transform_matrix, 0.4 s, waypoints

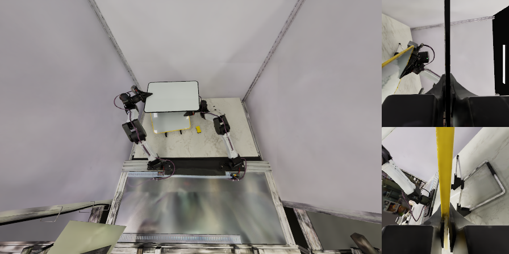R 441 95 136, -17 98 5, 56 13 -81, 4. L 491 358 348, 63 -78 8, -11 1 99, 4. Camera -165 16 949, 50 2 -86, 1 -100 -2
right matrix: 0.808 0.564 -0.169 0.441 0.112 0.135 0.985 0.095 0.578 -0.815 0.045 0.136; gripper: 0.004
left matrix: 0.772 -0.113 0.626 0.491 0.630 0.008 -0.776 0.358 0.082 0.994 0.078 0.348; gripper: 0.004

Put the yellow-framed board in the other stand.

right matrix: 0.802 0.571 -0.177 0.441 0.117 0.141 0.983 0.102 0.586 -0.809 0.046 0.141; gripper: 0.000
left matrix: 0.772 -0.114 0.626 0.491 0.631 0.008 -0.776 0.358 0.084 0.993 0.078 0.348; gripper: 0.000
